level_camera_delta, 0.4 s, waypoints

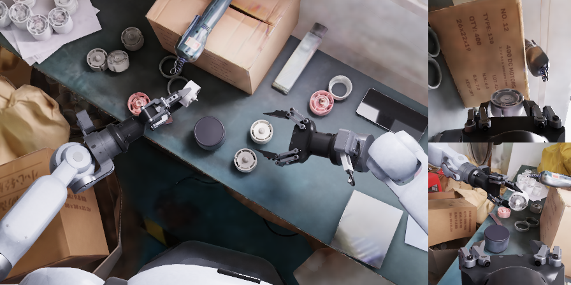R 103 1171 293, -81 49 31, 27 -16 95, 79. L -60 1180 382, 83 3 56, 6 -100 -4, 56. Camera 1329, 0 97 22, 100 0 0

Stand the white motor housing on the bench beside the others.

R494482485502516535501 L580486439481488461459
